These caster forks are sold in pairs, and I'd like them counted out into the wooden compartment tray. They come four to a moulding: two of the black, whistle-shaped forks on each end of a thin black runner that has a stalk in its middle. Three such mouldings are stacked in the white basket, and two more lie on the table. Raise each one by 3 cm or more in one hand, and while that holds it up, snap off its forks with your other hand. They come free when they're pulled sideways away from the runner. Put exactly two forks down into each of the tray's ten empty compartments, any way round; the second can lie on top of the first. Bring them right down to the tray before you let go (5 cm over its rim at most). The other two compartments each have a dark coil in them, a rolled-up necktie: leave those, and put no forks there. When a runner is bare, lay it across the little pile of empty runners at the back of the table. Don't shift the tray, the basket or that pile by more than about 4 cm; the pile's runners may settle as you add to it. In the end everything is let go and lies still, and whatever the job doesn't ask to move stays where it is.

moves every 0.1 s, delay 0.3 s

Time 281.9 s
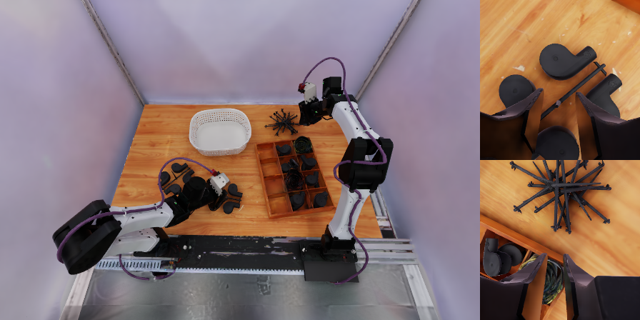C559 R565679404461574555581500558019 L481702331569551552561499421034

R500501503
R500501503
R500502502
R500504502
R500504501
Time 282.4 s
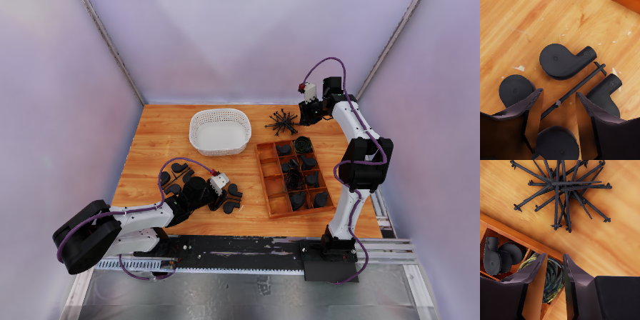C559 R566679404461574554581500558019 L481702331569551552561499421034

R500504501
R500504501
R500504501
R500504501
R500504501
R500503501
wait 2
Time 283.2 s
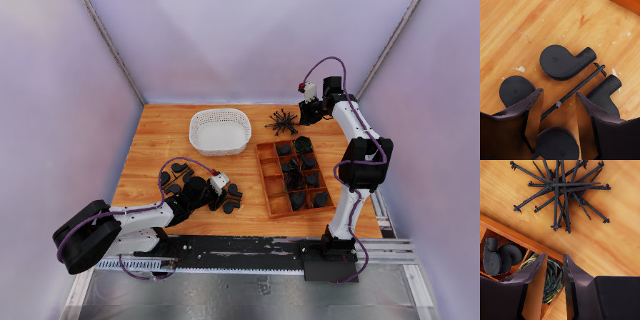C559 R566679404461574554581500558019 L481702331569551552561499421034

hold
hold
L500500500500500500466
L500500500500500500466
L500500500500500500479
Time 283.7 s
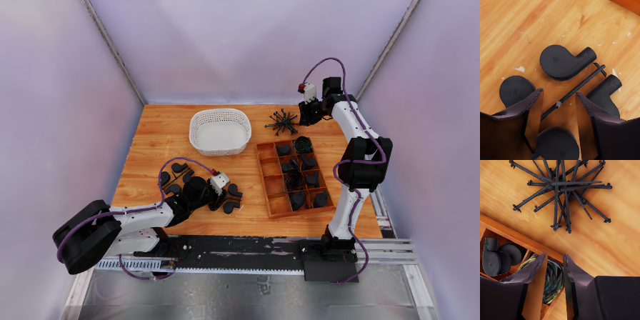C559 R566680404461575554581500558019 L481702331569551552561499421034

hold
hold
hold
hold
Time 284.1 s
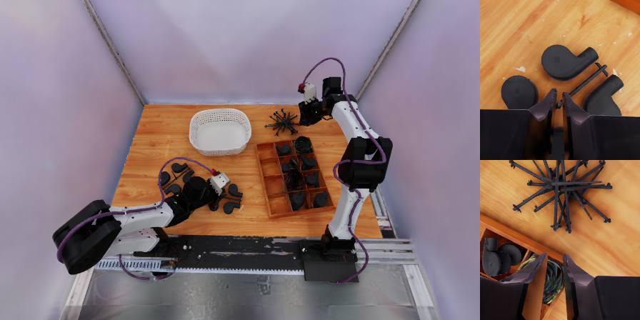C559 R566680404461575554581500558019 L481702331569551552561499421004

hold
R495498497501500501535 L500485500499500500496
R491496493501500502535 L500470501498499499496
R490496492501499502525 L500468501
R485495486501499503500 L499469505491497496496
R482489483502498503500 L495480506481495496496
R479484480503498503500 L493488507473494495496
